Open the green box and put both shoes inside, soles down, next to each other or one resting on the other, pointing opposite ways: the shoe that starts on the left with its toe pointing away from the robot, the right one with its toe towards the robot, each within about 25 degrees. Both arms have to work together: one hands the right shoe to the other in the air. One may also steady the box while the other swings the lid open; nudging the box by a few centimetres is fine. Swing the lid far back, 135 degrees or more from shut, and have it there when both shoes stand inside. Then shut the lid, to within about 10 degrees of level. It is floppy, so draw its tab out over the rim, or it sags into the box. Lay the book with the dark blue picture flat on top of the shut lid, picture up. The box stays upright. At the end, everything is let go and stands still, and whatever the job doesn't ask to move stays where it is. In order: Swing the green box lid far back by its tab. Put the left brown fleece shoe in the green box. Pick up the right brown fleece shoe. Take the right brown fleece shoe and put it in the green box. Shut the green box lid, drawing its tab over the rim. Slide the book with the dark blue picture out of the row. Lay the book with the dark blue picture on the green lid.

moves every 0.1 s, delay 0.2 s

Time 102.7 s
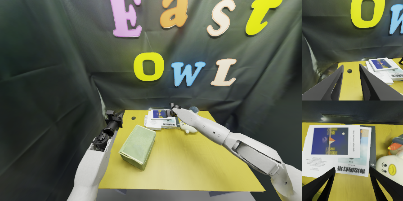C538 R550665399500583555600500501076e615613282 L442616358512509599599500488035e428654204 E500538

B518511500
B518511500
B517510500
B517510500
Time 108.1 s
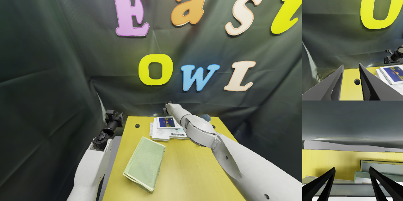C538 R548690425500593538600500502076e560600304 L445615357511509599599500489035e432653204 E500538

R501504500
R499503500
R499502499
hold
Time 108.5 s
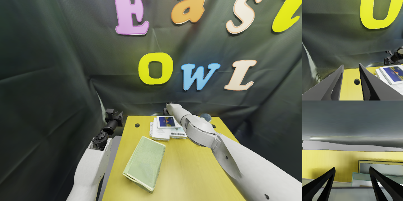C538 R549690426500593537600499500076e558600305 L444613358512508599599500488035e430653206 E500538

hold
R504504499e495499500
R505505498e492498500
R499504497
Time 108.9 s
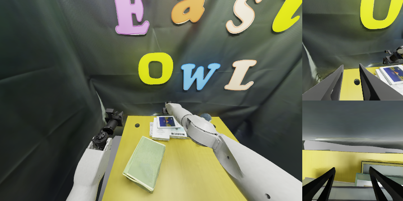C538 R547689427500592538600500502076e559600305 L444612358512508599599500488035e430653206 E500538

R492499500
R494496503
R502498502e495496501
R506501501
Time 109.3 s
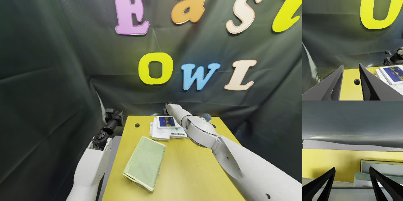C538 R547691425499593537600500501076e559600304 L444612358512508599599500488035e430653206 E500538

R502501500
hold
hold
hold
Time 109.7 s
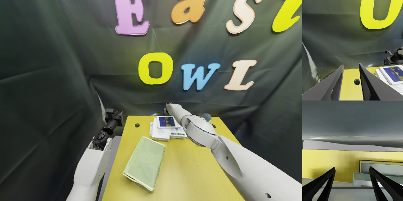C538 R548690426500593537600500501076e558600305 L444612358512508599599500488035e430653206 E500538

hold
R501502500
hold
hold
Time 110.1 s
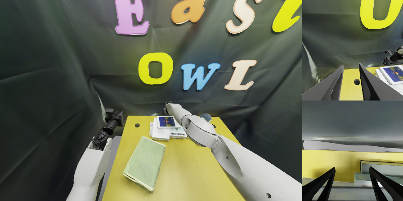C538 R548690426500593538600500501076e558600305 L444612358512508599599500488035e430653206 E500538

R497499500
R498500500
hold
R503502499
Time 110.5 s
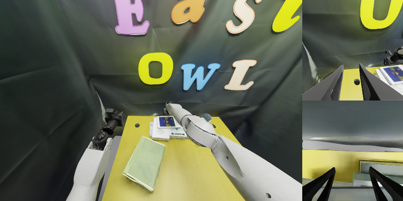C538 R548689426500593538600499501076e558600305 L444612358512508599599500488035e430653206 E500538

R502502499
R501502500e497498501
Re496498501
R497501499
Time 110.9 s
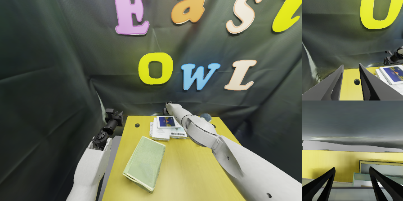C538 R549690426500593538600499501076e559600304 L444612358512508599599500488035e430653206 E500538

R496497502
R499497502
hold
hold
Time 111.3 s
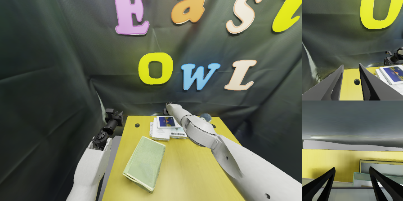C538 R548690425500593537600500501076e558600304 L444612358512508599599500488035e430653206 E500538

hold
R504502500e498499500
R502502500e496498500
R498503498
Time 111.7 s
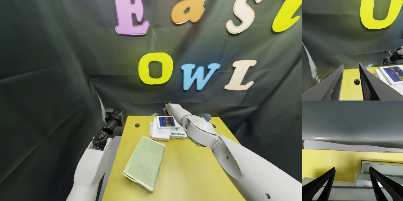C538 R547689426500593538600500501076e558600304 L444612358512508599599500488035e430653206 E500538

R496502499
R496499501
hold
hold
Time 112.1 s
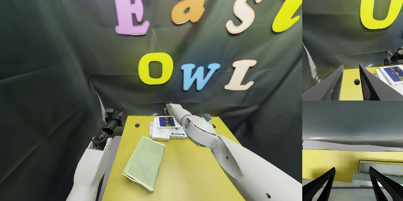C538 R549690426500593537600499501076e558600305 L444612358512508599599500488035e430653206 E500538

hold
R502501500
hold
hold
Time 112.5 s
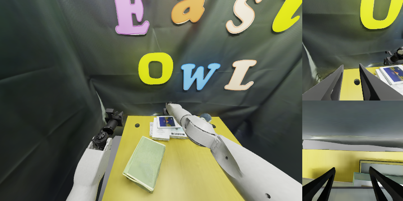C538 R548690425500593537600499501076e557599304 L444612358512508599599500488035e430653206 E500538

hold
B496502500
B491502500
B487503500
B483503500
B482503500
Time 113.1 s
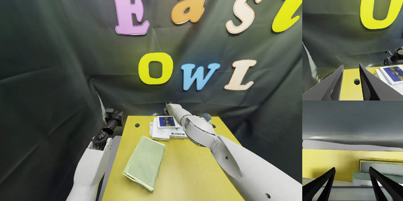C538 R549690425500593537600499501076e557599304 L444612358512508599599500488035e429653206 E500538

B481503500
B481503500
B481503500
R500502498 B481503500
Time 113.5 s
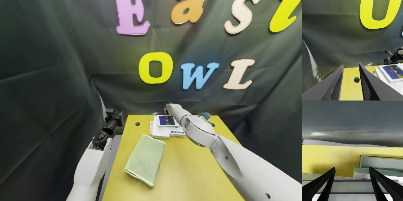C538 R546688428500592538600499502076e556598306 L442610359511508599599500489035e429651207 E500538

R500502499 B480503500
R500503498 B480503500
R501503498 B480502500
R501504497 B481502500
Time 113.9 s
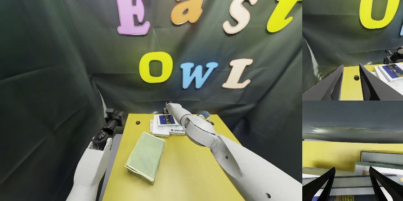C538 R548688426500592539600500499076e555598304 L443612359513508599599500487035e426653208 E500538

R501505497 B481502500
R501505497 B481503500
R501505496 B481503500
R501506496 B480503500
